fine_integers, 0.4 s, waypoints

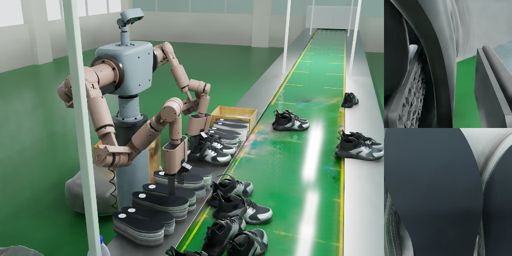R 423 -416 154, 0 0 -100, 1 -100 0, 82. L 289 148 73, -20 -6 -98, -35 -93 13, 24. Camera 948 -1676 890, -32 88 -34, 94 34 0
42339,-41613,15395,-31393,-172,-62,8200,28933,14788,7316,29779,-5542,-2895,2423

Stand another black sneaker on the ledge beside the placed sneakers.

42323,-41606,15380,-31387,-176,-68,8200,29134,14879,8407,29792,-5524,-2891,2434
